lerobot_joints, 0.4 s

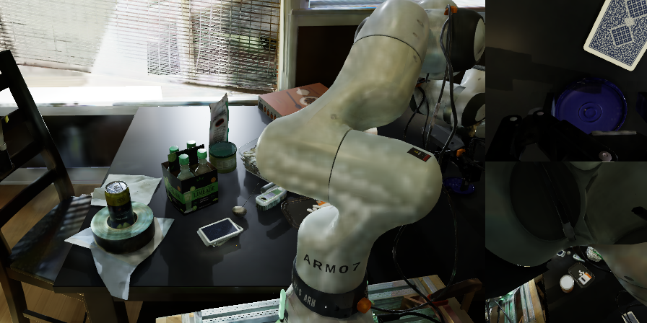R joints -40 59 -13 -81 17 138 24, 450 -554 25, 0 0 -100, 99 13 0, 88. Camera -491 229 772, 83 -15 -53, -18 -98 -1
{"j1.pos": -40.1, "j2.pos": 59.0, "j3.pos": -13.3, "j4.pos": -80.8, "j5.pos": 16.9, "j6.pos": 137.8, "j7.pos": 23.7, "grip.pos": 100}

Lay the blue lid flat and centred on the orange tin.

{"j1.pos": -39.6, "j2.pos": 58.2, "j3.pos": -13.0, "j4.pos": -83.5, "j5.pos": 16.9, "j6.pos": 139.8, "j7.pos": 23.8, "grip.pos": 100}
